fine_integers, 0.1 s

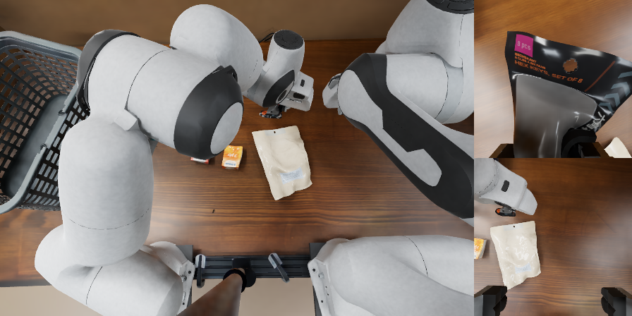R 323 -242 321, -3 0 -100, 2 -100 -1, 78. L 477 -91 59, -6 -1 -100, -32 -95 3, 41. Camera 23 29 896, 32 1 -95, -2 -100 -1
32312,-24206,32059,-31361,-261,437,7800,47672,-9128,5900,30800,-5127,-857,4090

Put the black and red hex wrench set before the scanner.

32313,-24206,32059,-31361,-262,437,7800,47729,-9295,4699,30918,-5147,-720,3321
